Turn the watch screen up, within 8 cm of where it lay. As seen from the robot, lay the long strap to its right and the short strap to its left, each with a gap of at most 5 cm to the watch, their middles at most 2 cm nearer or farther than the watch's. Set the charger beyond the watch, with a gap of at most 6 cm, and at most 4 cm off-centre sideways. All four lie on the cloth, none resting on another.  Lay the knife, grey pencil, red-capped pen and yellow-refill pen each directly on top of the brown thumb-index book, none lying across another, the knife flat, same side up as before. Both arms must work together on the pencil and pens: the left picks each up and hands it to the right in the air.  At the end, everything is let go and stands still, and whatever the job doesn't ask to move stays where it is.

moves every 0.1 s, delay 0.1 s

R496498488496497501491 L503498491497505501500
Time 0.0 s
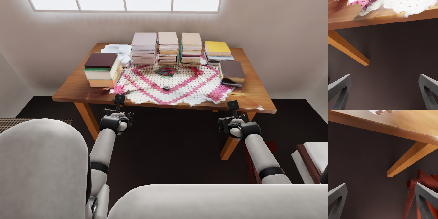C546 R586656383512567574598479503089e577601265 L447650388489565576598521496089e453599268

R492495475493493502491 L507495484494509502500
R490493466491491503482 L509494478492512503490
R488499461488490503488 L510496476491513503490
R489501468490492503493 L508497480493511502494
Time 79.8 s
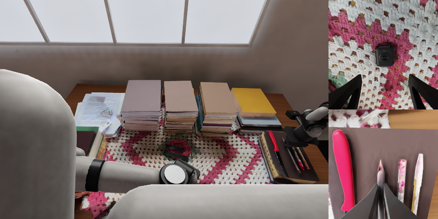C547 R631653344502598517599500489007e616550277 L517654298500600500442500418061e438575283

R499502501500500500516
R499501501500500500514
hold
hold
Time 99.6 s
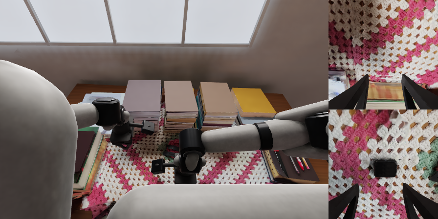C547 R519654309499600501502499600057e585565298 L466639334500600500501500400043e419546275

R500499502
hold
hold
hold
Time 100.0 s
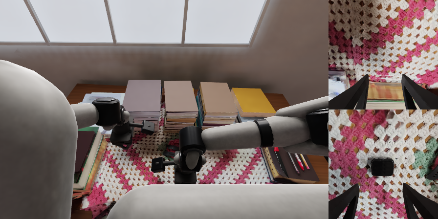C547 R519654309499600501502499600057e585563299 L466639334500600500501500400043e419546275

hold
hold
hold
R515496502500503500500 L513505501500502498500
R529493504500505501500 L525509502499505496500
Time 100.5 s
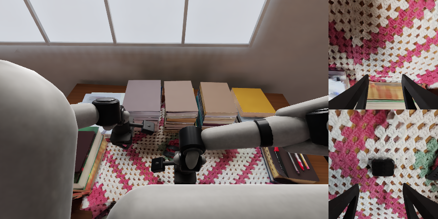C547 R520654309499600500502500600057e587562298 L467639335501600501501501400043e420547275

R527494505500504501500 L522507501499504497500
R528495505501505501500 L523508499499505496500
R529493502500505502500 L526509501499505495500
R540492505500506501500 L532512502499506494500
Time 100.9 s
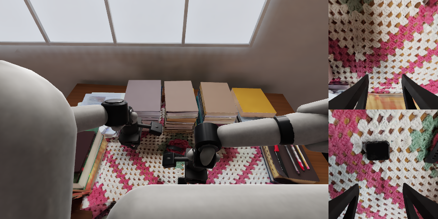C547 R530652311496600501509499600057e594556295 L476642336506600499494500400043e422551278

R528494505501504500500 L523507502500504496500
R526494504501504501500 L523506503500504496500
R528492504501505502500 L527508503500505496500
R541492505500507501500 L534511503499507494500
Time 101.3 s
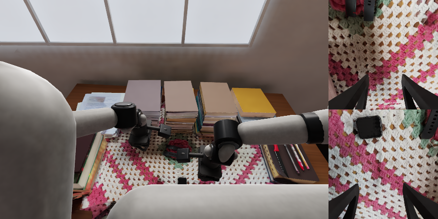C547 R541649312494600501516500599057e602549290 L486646336511599498488500401043e425556281

R529494506501504500500 L525506502499505495500
R527493504501504501500 L522506502499504496500
R528492503501504502500 L526507505500505496500
R541491505501506501500 L533509506500506494500
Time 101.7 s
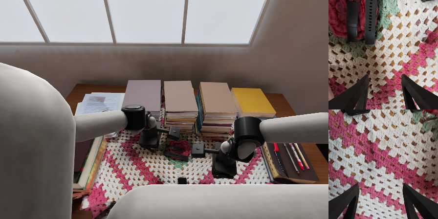C547 R553647314492600502522500597057e608542284 L495650337516599496481499402043e429562284

R529493504501504500500 L525505502500504495500
R528494503500505500500 L519504503500503496500
R529493503500505502500 L518505504500503497500
R540491505501506501500 L523506504500504496500
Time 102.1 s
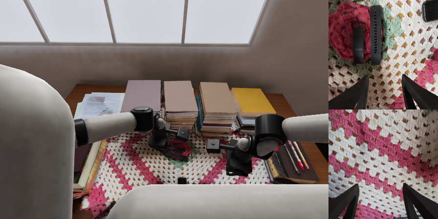C547 R563644316489599503529500596057e613535277 L504653338521598494475500403043e434566287

R529494504501504500500 L518503502500503497500
R529495503500505500500 L508500502
R531493504500505502500 L500499503
R542491506501507501500 L499499503
